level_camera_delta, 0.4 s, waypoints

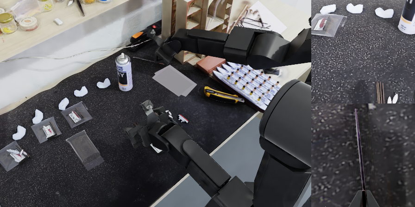R 4 886 1010, -50 83 25, 45 0 90, 4. L -57 825 643, -62 40 67, 73 0 68, 99. Camera 920, 0 75 66, 100 0 0

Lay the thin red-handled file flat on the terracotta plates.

R587445454501478507496
